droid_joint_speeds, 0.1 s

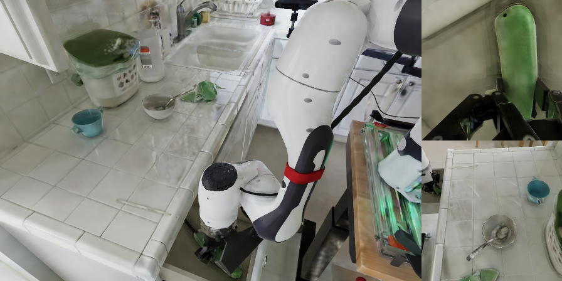R joints 29 53 5 -112 -13 165 71, 461 331 -162, 0 0 -100, 44 90 0, 39. Camera 370 615 537, 27 -70 -66, -93 -36 0

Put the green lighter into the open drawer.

[0.00, 0.00, 0.00, 0.00, 0.00, 0.00, 0.02, 0.36]
